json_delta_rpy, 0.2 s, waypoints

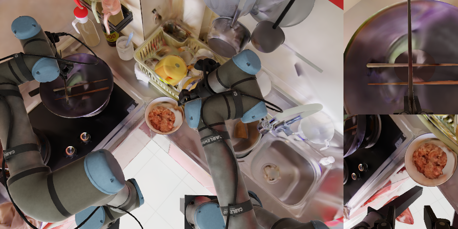R 412 -114 365, -9 49 -87, 15 -85 -50, 40. L 544 384 284, 0 0 -100, 27 -96 0, 6. Camera 103 -34 1216, 30 -4 -95, 2 -100 4

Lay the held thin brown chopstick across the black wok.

{"right": {"position": {"x": 0.0, "y": 0.1, "z": 0.0}, "rotation": {"roll": 0.3, "pitch": 0.1, "yaw": 0.0}, "grip": 0.46}, "left": {"position": {"x": 0.3, "y": 1.4, "z": -106.1}, "rotation": {"roll": -0.1, "pitch": -0.2, "yaw": -0.1}, "grip": 0.00}}
